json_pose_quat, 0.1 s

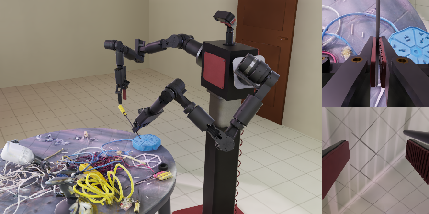R 436 -430 101, -3 1 -100, 59 81 -1, 68. L 508 132 139, 21 -69 -69, -94 -33 4, 4. Camera 933 1679 841, -32 -88 -34, -94 34 0
{"right": {"position": [0.436, -0.430, 0.101], "rotation": [0.013, -0.309, -0.951, 0.001], "gripper": 0.068}, "left": {"position": [0.508, 0.132, 0.139], "rotation": [0.245, 0.753, -0.526, 0.309], "gripper": 0.004}}

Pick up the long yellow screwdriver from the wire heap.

{"right": {"gripper": 0.070}, "left": {"position": [0.491, 0.129, 0.152], "rotation": [0.285, 0.703, -0.554, 0.343], "gripper": 0.000}}
